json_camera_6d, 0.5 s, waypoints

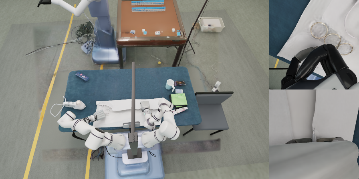R 73 188 1416, -39 45 80, -13 -89 44, 8, tips -14 99 110, -31 110 139, -28 70 86, -43 79 73, -62 80 69. L -330 283 1404, -1 65 76, 83 -41 36, 0, tips 13 99 104, 41 101 135, 33 78 77, 44 84 63, 57 82 49. Camera 1375, -1 -47 -88
{"right": {"position": [0.073, 0.188, 1.416], "rotation": [-0.913, -0.069, -0.403, -0.125, -0.891, 0.437], "gripper": 0.008, "thumb": [-0.014, 0.099, 0.110], "index": [-0.031, 0.110, 0.139], "middle": [-0.028, 0.070, 0.086], "ring": [-0.043, 0.079, 0.073], "little": [-0.062, 0.080, 0.069]}, "left": {"position": [-0.330, 0.283, 1.404], "rotation": [-0.552, -0.640, 0.534, 0.834, -0.414, 0.365], "gripper": 0.000, "thumb": [0.013, 0.099, 0.104], "index": [0.041, 0.101, 0.135], "middle": [0.033, 0.078, 0.077], "ring": [0.044, 0.084, 0.063], "little": [0.057, 0.082, 0.049]}}

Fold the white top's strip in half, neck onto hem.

{"right": {"position": [0.076, 0.191, 1.426], "rotation": [-0.910, -0.081, -0.407, -0.113, -0.896, 0.430], "gripper": 0.001, "thumb": [-0.014, 0.099, 0.111], "index": [-0.031, 0.110, 0.139], "middle": [-0.028, 0.070, 0.086], "ring": [-0.043, 0.079, 0.073], "little": [-0.062, 0.080, 0.069]}, "left": {"position": [-0.330, 0.283, 1.404], "rotation": [-0.550, -0.640, 0.536, 0.835, -0.413, 0.364], "gripper": 0.000, "thumb": [0.013, 0.099, 0.105], "index": [0.041, 0.101, 0.134], "middle": [0.033, 0.078, 0.077], "ring": [0.044, 0.084, 0.063], "little": [0.057, 0.082, 0.049]}}
